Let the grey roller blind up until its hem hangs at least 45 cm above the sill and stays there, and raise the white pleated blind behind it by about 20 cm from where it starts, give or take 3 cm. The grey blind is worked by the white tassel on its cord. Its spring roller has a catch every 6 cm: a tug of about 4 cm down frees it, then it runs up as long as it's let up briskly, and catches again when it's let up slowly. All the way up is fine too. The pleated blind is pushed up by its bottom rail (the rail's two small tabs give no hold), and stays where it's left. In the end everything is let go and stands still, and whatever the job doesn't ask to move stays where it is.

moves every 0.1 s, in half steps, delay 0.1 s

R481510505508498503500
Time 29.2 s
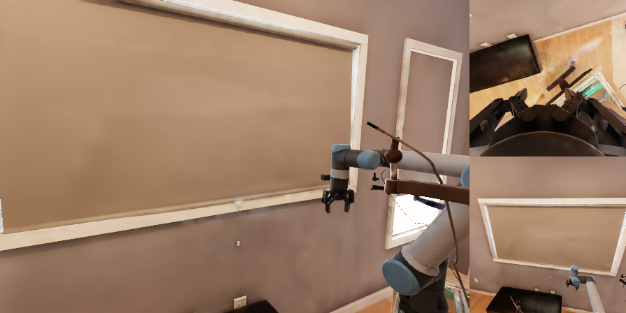C507 R615601513499600497598501519085

R462522509514498504500
R423546519529496510500
R389566529542494514500
R358586537554490518500
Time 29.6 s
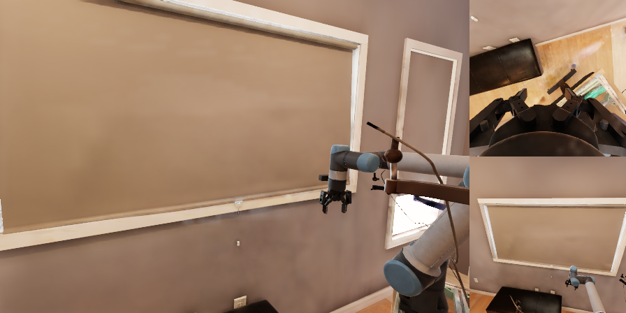C507 R607605516496600508598502521085

R337596540562490521500
R325604540567488524500
R319606539569488524500
R315608539571488524500
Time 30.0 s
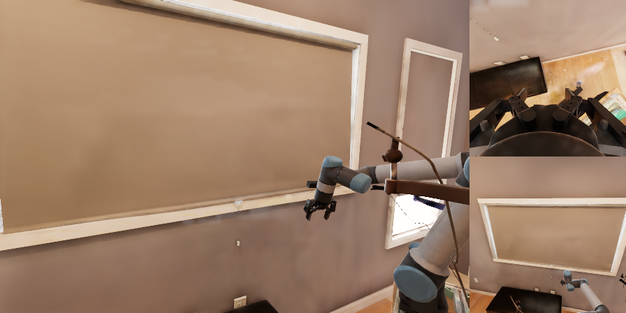C507 R586617522486593535596504527085

R315608537571488524500
R317610537571488524467
R317610537571488524467
R319610535571488524467
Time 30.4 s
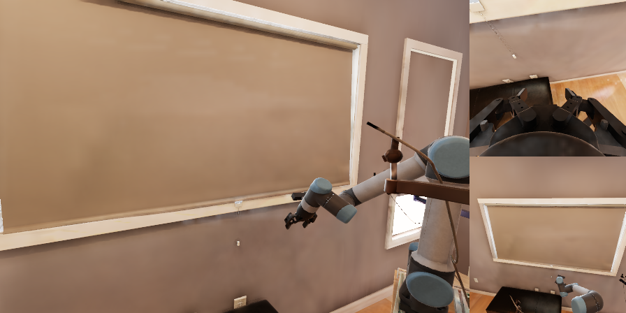C507 R566627527476578557594505533085

R319610535571488524490
R319610537571488524479
R321610538571490524493
R325608536569490524500
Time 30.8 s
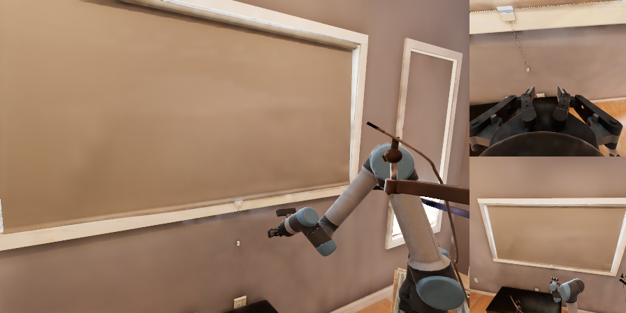C507 R540641533464551578592503540052

R332606535567490524500
R361592527556492520500
R388578523546492515500
R427556514531496510500
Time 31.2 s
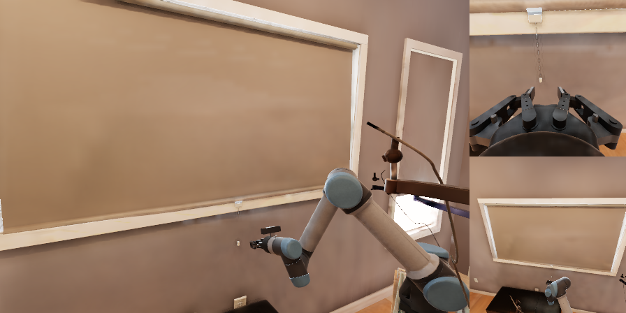C507 R523650537458529586590502544052

R456538508520498505500
R477524503510498501500
R490514501
R496510499
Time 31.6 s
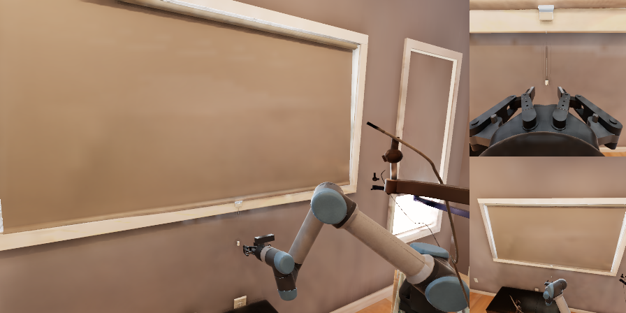C507 R518654538456521587589500545052

R500506498
R500506498
R500504498
hold
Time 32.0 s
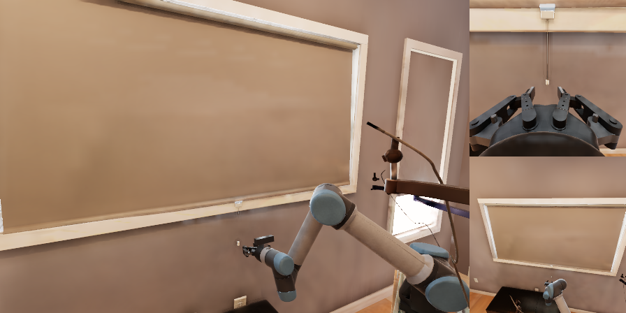C507 R517655538456521587589500545052

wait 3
R494506515
R487514533
R473528565
R459540593
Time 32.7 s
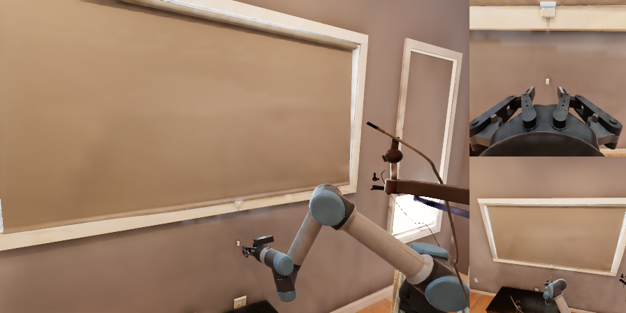C507 R516657541456521587589500545052

R450548614500502502485
R444552625500502502485
R447546620500502502485
R453538608
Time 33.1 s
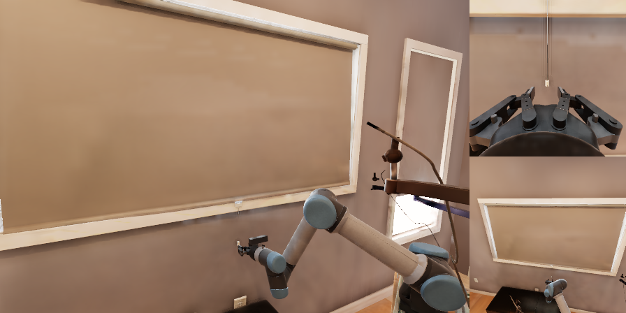C507 R510662553456521587589500545040

R461528591
R467518574
R476510555
R484506540
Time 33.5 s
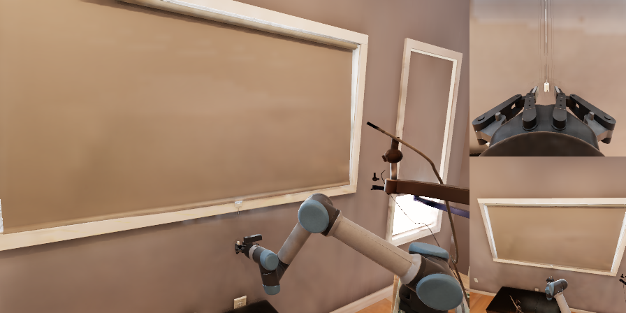C507 R505665563456521587589500545037

R490502529500500500463
R493500519500500500463
R496500514500500500463
R497500510
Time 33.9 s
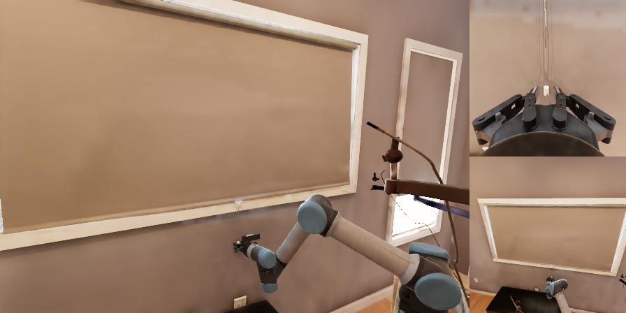C507 R504666566456521587589501545018

R499500508500500500476
R499500506500500500488
R501500506500502500489
R501500504500502500489
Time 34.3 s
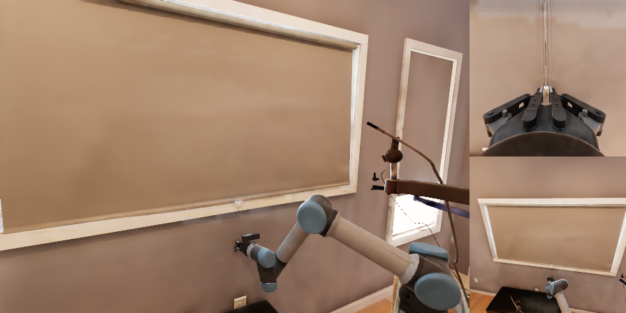C507 R504666567456521587589501545011

hold
hold
hold
hold
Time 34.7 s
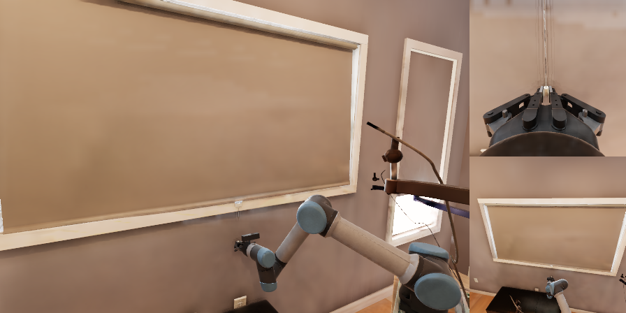C507 R504666567457521588590500544011

hold
R506510487502498500490
R510518475
R520536456
R529552439
R532560432
